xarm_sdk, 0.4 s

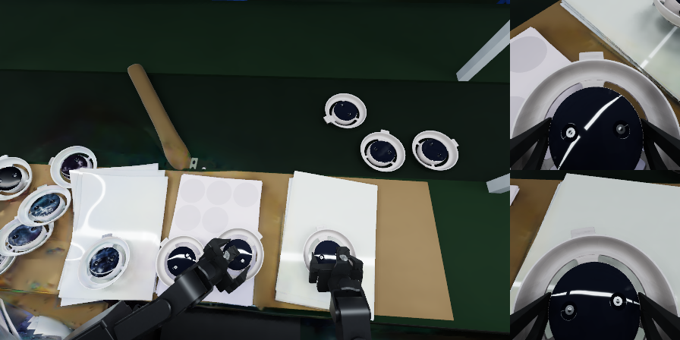R 344 -310 63, 70 7 -72, 9 -100 -1, 87. L 331 -53 65, 49 -53 -70, -74 -67 -2, 87. Camera 304 -127 816, 35 5 -93, 6 -100 -3
right.set_servo_cartesian([343.7, -310.0, 63.4, -179.5, -44.3, 4.9])
right.set_gripper_position(739)
left.set_servo_cartesian([331.2, -53.1, 65.2, -178.7, -45.9, -48.7])
left.set_gripper_position(743)

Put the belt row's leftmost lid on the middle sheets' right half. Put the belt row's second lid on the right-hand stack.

right.set_servo_cartesian([320.6, -320.2, 50.2, -180.0, -43.8, 5.4])
right.set_gripper_position(676)
left.set_servo_cartesian([303.3, -59.7, 51.4, -179.7, -45.3, -50.4])
left.set_gripper_position(679)
